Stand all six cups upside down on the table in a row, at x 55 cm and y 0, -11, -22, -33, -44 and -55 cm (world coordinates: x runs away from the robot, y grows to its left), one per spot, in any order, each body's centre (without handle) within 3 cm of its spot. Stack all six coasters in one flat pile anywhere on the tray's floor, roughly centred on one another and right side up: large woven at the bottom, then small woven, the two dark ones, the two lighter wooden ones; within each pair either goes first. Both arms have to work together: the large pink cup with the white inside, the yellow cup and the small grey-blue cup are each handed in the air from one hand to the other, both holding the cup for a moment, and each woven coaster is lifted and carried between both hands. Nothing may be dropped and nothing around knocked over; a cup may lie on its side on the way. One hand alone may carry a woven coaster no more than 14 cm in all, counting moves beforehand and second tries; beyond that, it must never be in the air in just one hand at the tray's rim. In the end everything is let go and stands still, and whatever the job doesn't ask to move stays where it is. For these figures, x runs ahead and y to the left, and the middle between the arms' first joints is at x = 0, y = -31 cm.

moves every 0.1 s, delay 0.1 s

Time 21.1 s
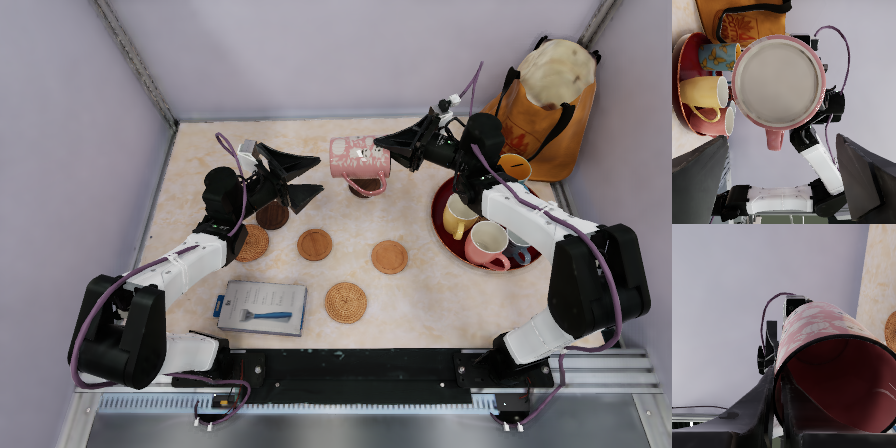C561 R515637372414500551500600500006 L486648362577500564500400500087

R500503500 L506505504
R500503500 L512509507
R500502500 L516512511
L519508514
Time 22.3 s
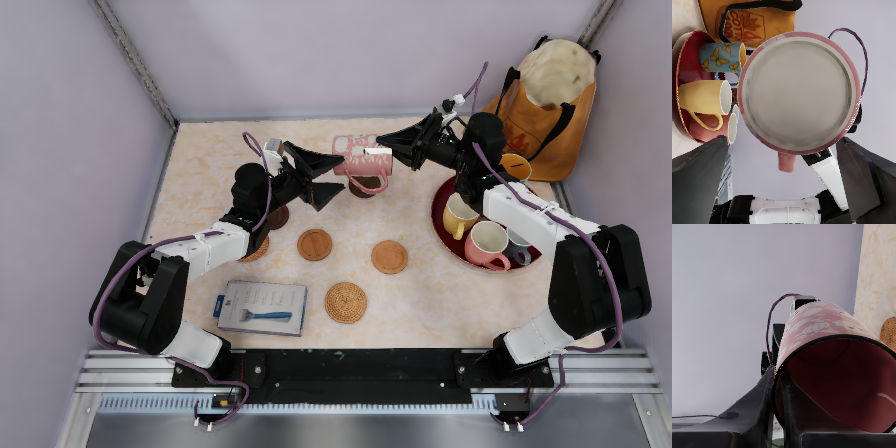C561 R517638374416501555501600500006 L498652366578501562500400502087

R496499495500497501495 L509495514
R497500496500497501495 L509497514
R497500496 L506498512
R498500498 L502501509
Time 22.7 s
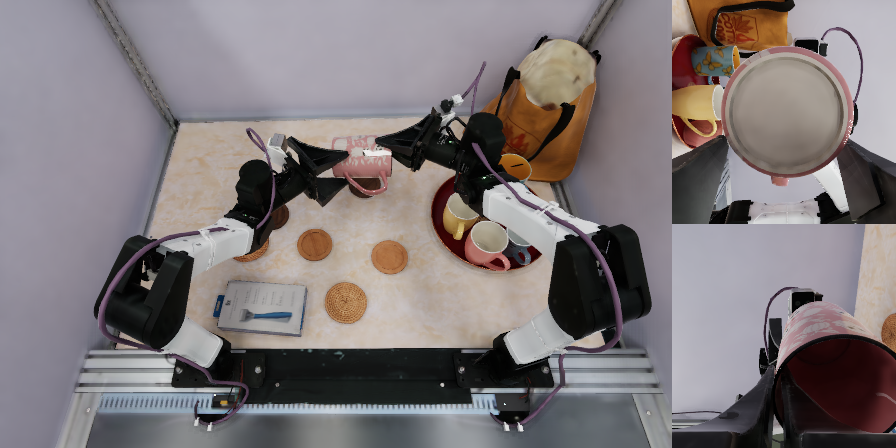C561 R516638373415501553501600499006 L500650367578498562499400499087

L500503508
L500503508498498501500
L500504508497498501500
L501504508497498501500
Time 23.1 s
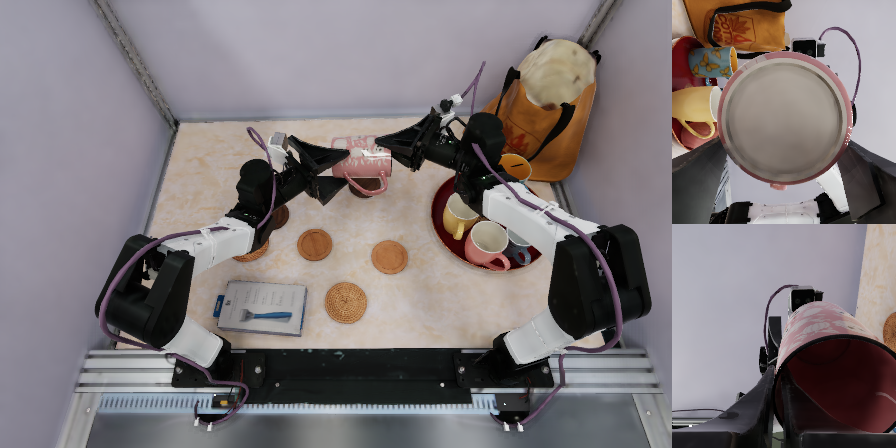C561 R516638373415500553500600500006 L500650368578497562498400498087

L501504508497498501460
L500504508497498501460
L500506507497498501460
L500506507496498501460
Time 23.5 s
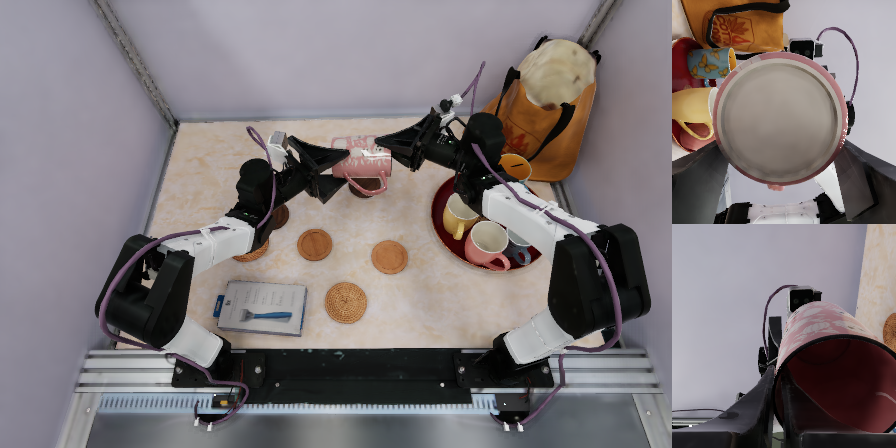C561 R516638373415500552500600500006 L500649368578497562498400497082

L501506507497498501460
L501506507497498501490
L500506507497498501490
L500506507497498501490
L501506507497498501490
L501506507497498501490
L500506507497498501490
L501506507497499501490
L500506507497498501490
R499501499500500500517 L501506507497499501490
R499501499500500500517 L501506507497499501490
R499501499500500499515 L501506507497498501490
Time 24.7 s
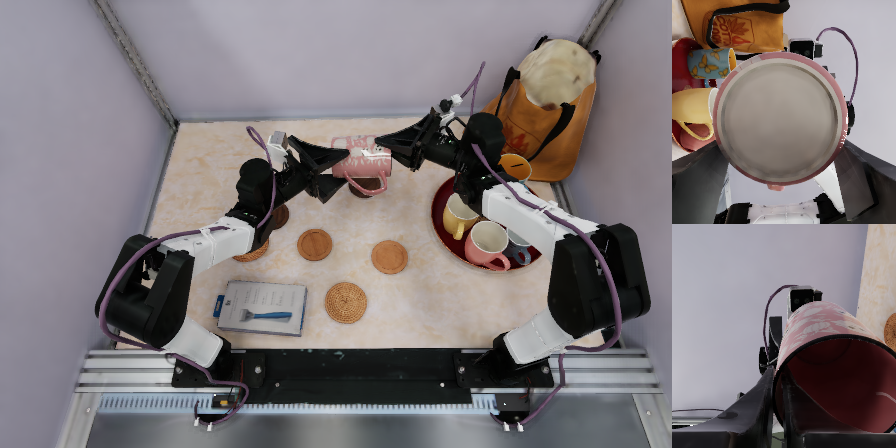C561 R516637373415499552499600500014 L500650368578497563498400498082

R500505500 L500504506
R500505501 L500504505
R501505502 L500504504
R501505502 L500503503
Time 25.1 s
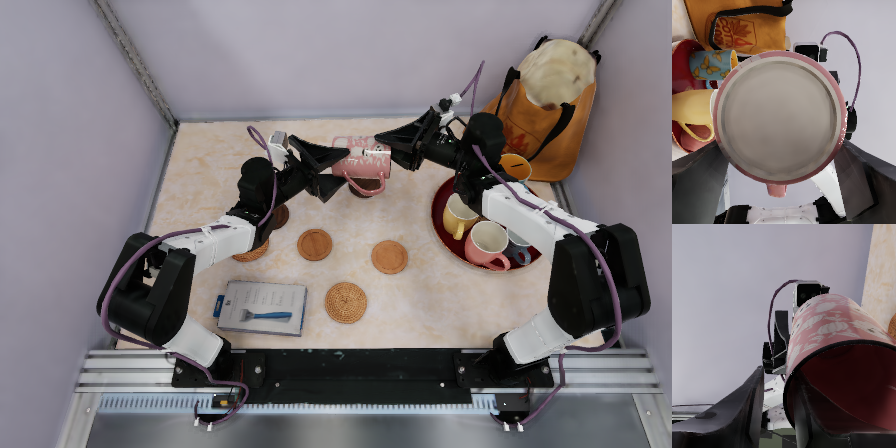C561 R516637372414499551499600501023 L501650369577498563498400499082

R501504502 L500503502
R501503502
R507501502
R512500502
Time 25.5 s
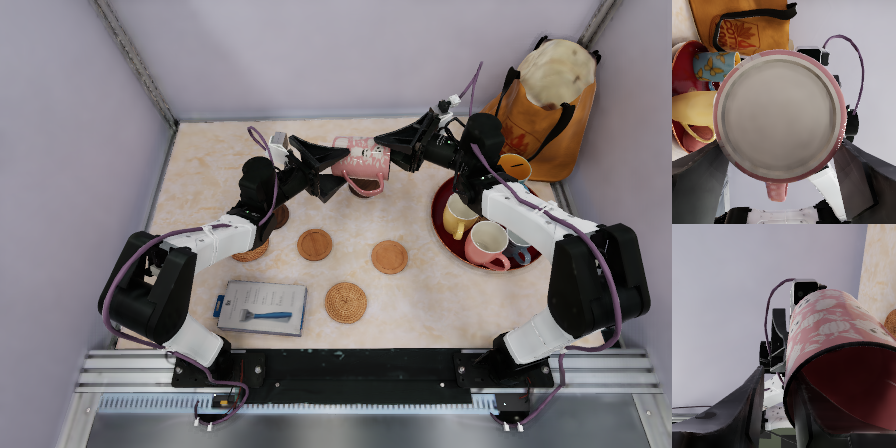C561 R515638372414501551500600499023 L501651370577500564499400501081

R524499502 L494499500
R536499502 L489499500501501501490
R546499501 L482501503501501504490
R553497503501503500500 L476502506501500507490
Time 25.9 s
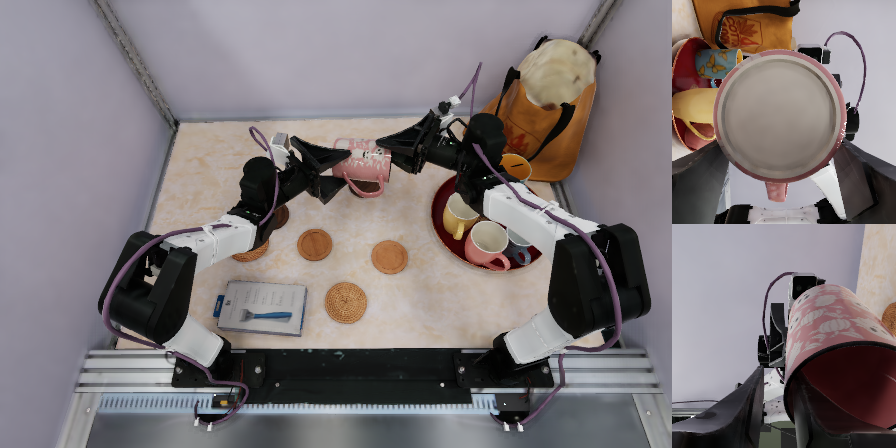C561 R517639371412502548501600499023 L501652369578502563500400502081

R549496506501505497507 L468502512502499512490
R542496506502506495507 L463502516503498516490
R536502505501506490506 L460501517505500519490
R531518508497506485500 L466482515511504519490
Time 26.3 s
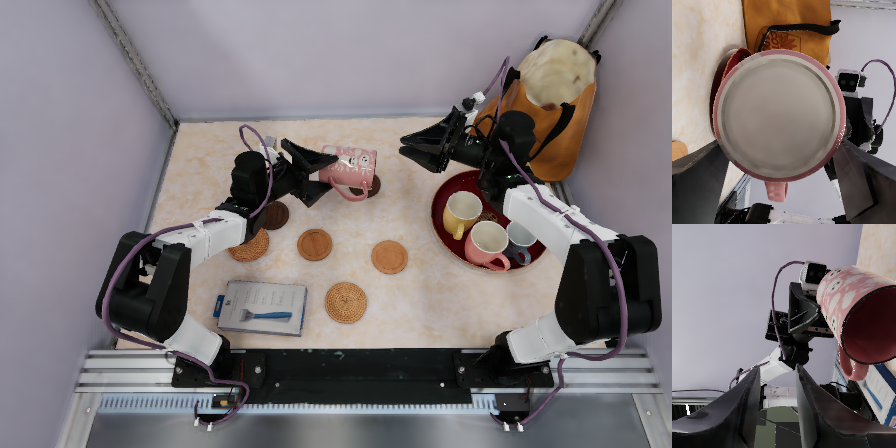C561 R528636369412500547502600504029 L491664374573521565516402513081

R533533511493507479500 L470470515515508519490
R538543512491509475500 L471471516515510520490
R542547510490509471500 L470477516513511521490
R543549506490509469500 L470485516511511521490
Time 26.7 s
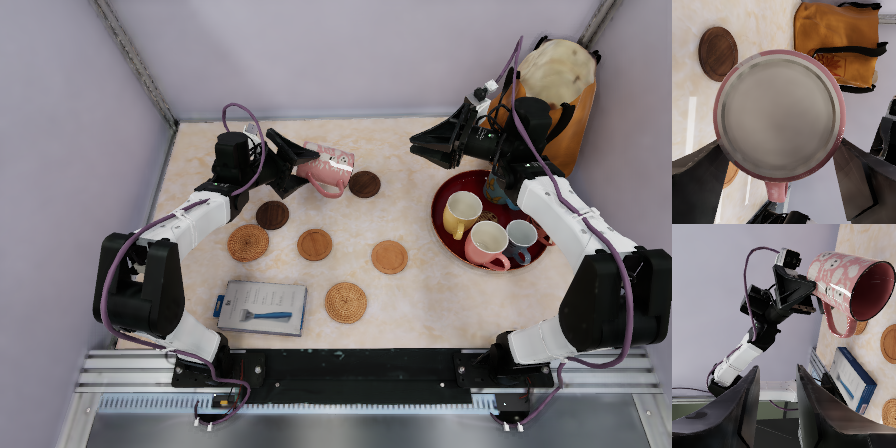C561 R533636369413511547518598509030 L479667381565539566540410514081

R544552503490509468500 L469488515510511521490
R546557501489509467500 L469487516510510521490
R548560500488509466500 L468485520511509522490
R549559499487509465500 L467483523512508522490
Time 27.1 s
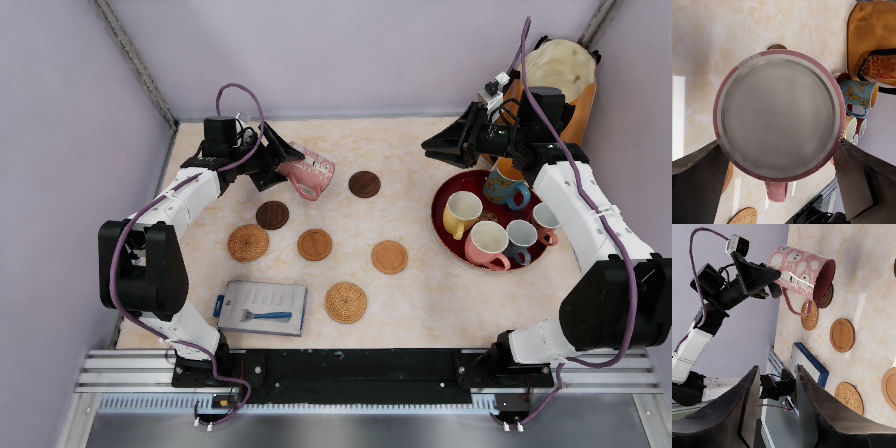C561 R541641369419530550541590512030 L467672386556556561563423513081

R550560499487509465500 L466484525512507522490
R551562498486509465500 L464485526512506522490
R553562496486509465500 L464486528511506523490
R554560495486509465500 L463485530512505523490
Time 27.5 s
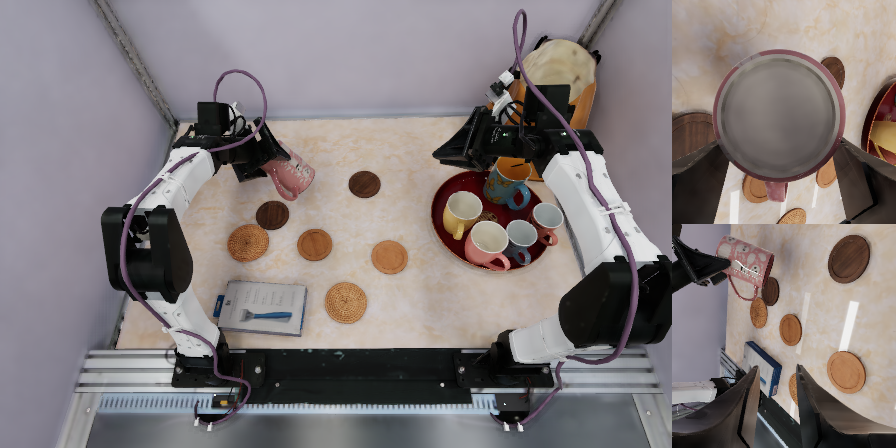C561 R548648369432550553564576511030 L456677391542570558582443509081

R555557494487509465500 L463484532512505523490
R556555493488509464500 L462484532512504523490
R556553492488509464500 L462483532512504522490
R556551491488508464500 L463483533512503522490
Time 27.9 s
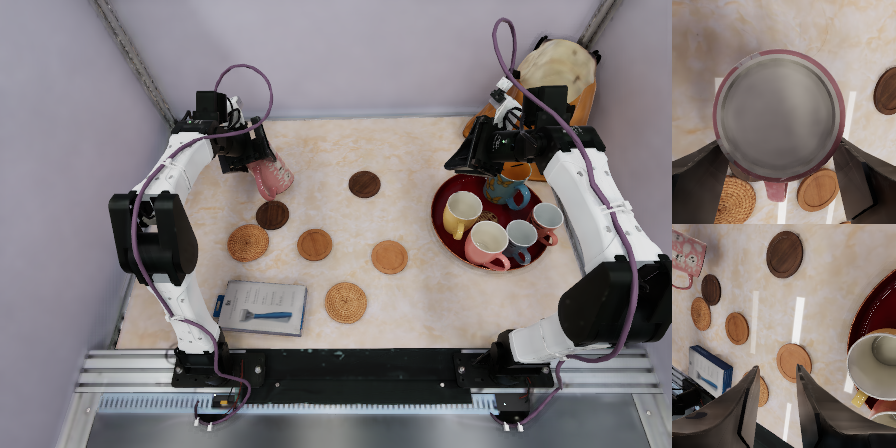C561 R557656369450566556583556508030 L445682397525579555594466505081

R555550489488508465500 L466482532512503519490
R553549487488508465500 L469480532513502518490
R551548485487507467500 L474484530513502514490
R549548482486507469500 L477488529513502512490
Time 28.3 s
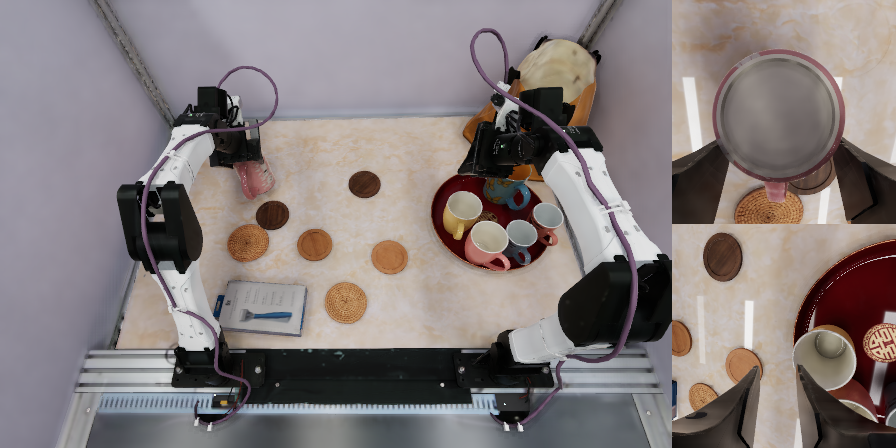C561 R566662370471576558595532505030 L435687402509584554599488502081

R547547482487507472500 L483494527513501508490
R544547482488507475500 L486501526513500506490
R539546484489507479500 L489504523512499503490
R534541486490506483500 L492505518510499501490
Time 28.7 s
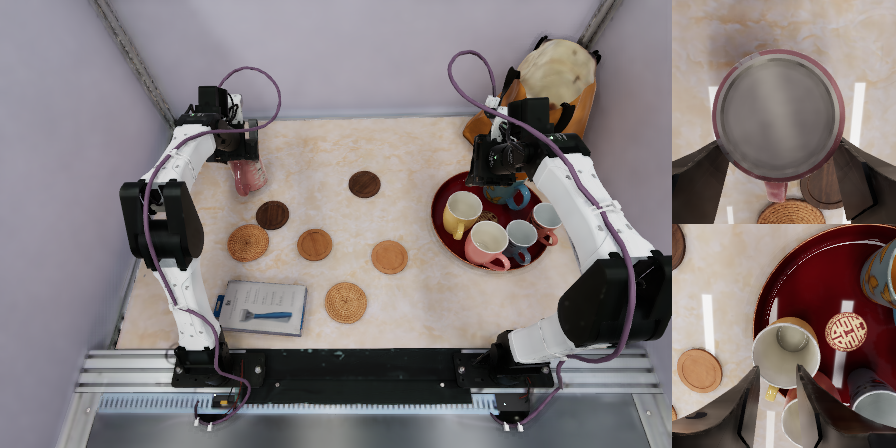C561 R572671369487582556599514503030 L431688405503582557600497499081

R530535488492506486500 L494506513507499499490
R527529488492506489500 L495506510505499498490
R525528487492506490500 L496509508504499498490
R524527487492505491500 L496512507504499498490
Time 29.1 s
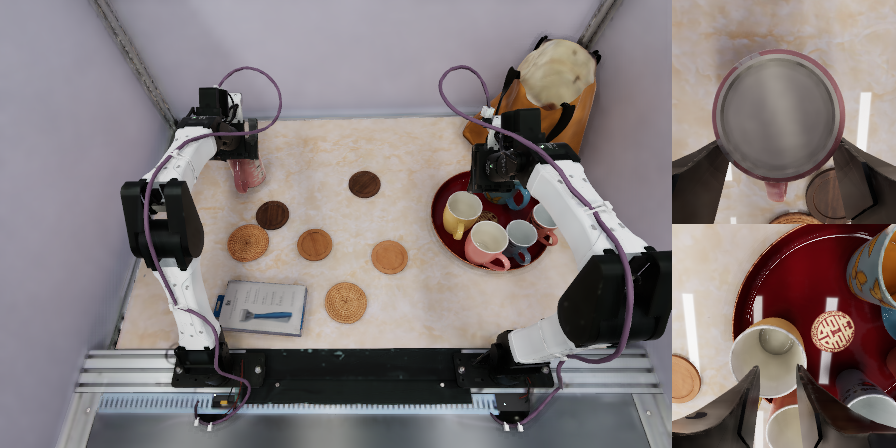C561 R574676369493583556600507502030 L431688407501580561600499498081

R523526486491505492500 L496512507504499498490
R522524485490505492500 L497515505503499497490
R522521485491505493500 L498517503502500497490
R522521485490505493500 L498517502501500497490
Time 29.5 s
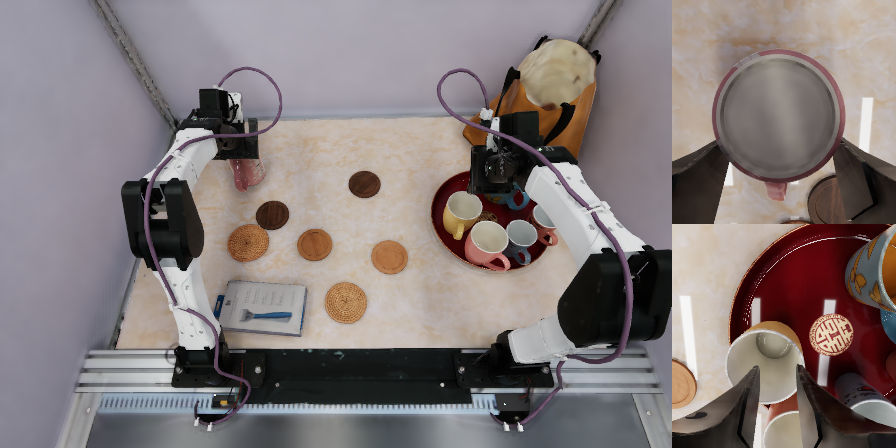C561 R574677369493582557600506503030 L430689409501578563600500499081

R522521484490505493500 L498518501500500496490
R522521483490506493500 L499519499500499496490
R520520484490505493500 L499519499500499496490
R516517486491504495500 L499518499499499496490
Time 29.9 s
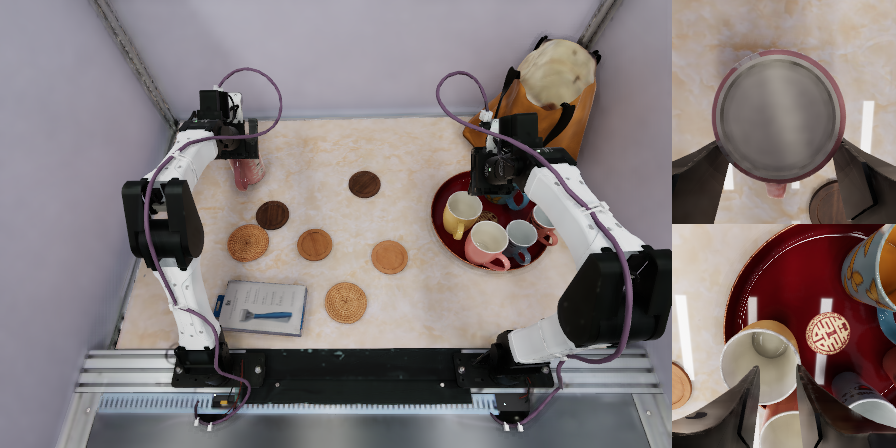C561 R576679368496583555600504502030 L430689410500577564600501499081

R512511490493503496500 L499517498499500496490
R500500500500500500500 L500500500500500500490
R500500500500500500500 L500500500500500500490
R498499502
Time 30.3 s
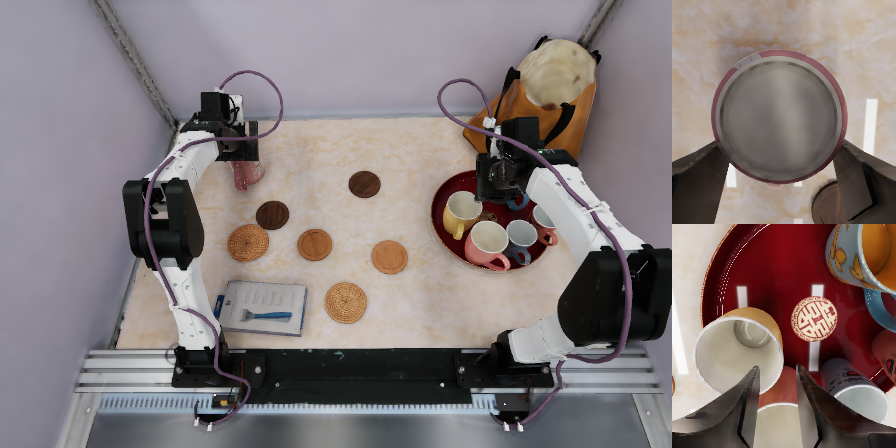C561 R579681365501586551600500498030 L429690409499578563600502498080

R498498502
R498498502 L500499502
R498498502 L500499503
R498498502 L500499503
R498498502 L500499503
R498498502 L500498503
R498498502 L500499503
R498499502 L500499503
R498504502 L499499503502499498514
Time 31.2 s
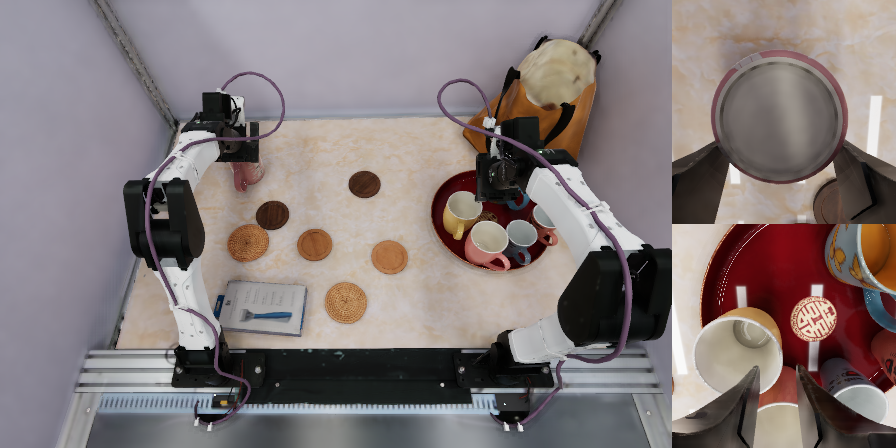C561 R579681365501586551600500498030 L430691408498578562600504498080

R498509501 L499499503501499499507
R499518501 L500499502501500499507
R499524502500500501500 L502498502
R499525505 L503492498
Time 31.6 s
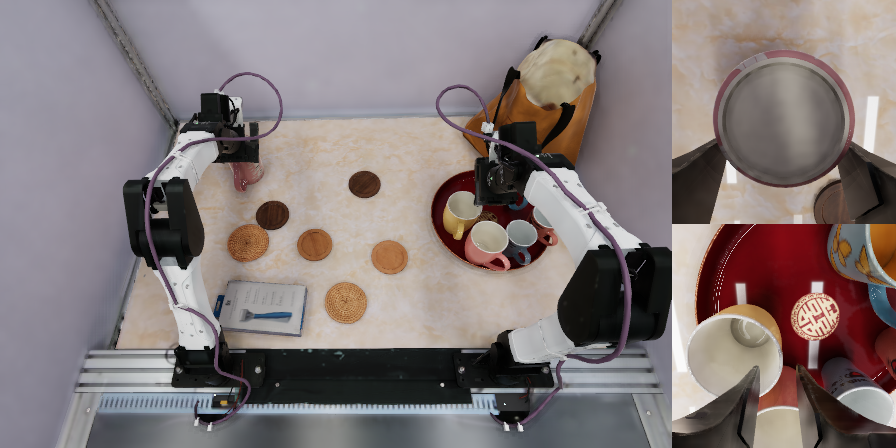C561 R579685364501587549600500498030 L429692408499579562600502499086

R499523507 L502488494
R499519508 L503479487
R499514507 L503471479
R499506508503500501500 L503463475
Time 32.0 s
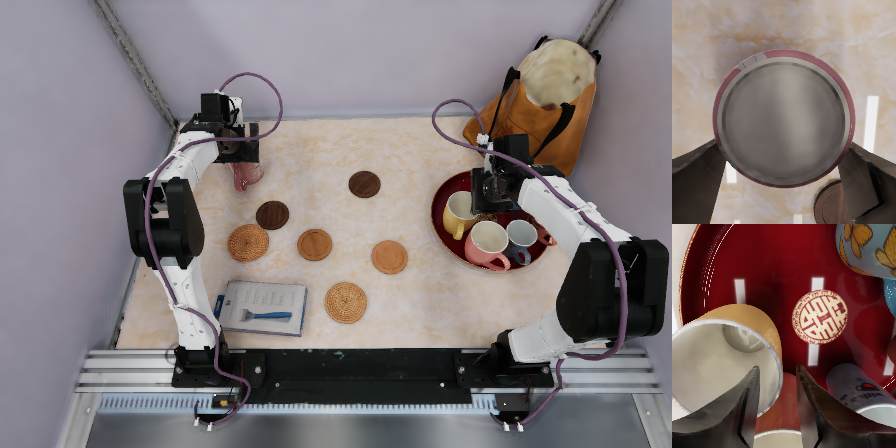C561 R579692363501588548600499498030 L429692408499579562600502499086

R499501508 L503458475
R499499507 L503460478
R499499506 L504472481
R499499506 L504478482
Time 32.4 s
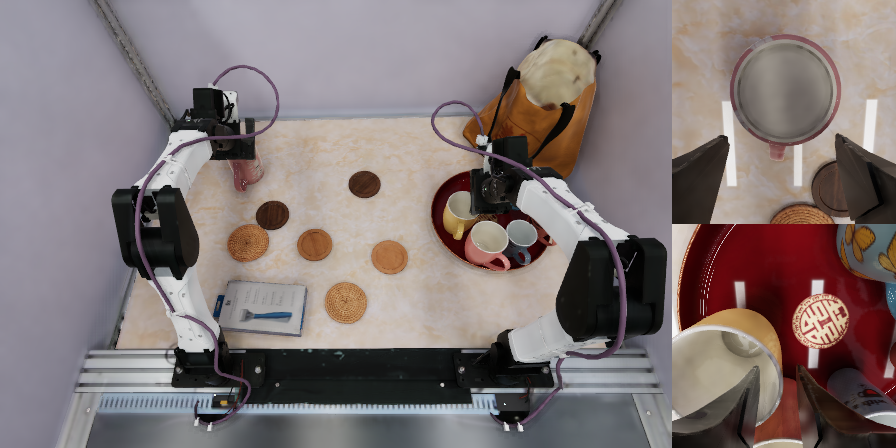C561 R579693364501587549600499498030 L429684405499577564600502499086

R499498506 L504480483
R499498506 L504477485
R499498505 L504472486
R499497505 L504471488
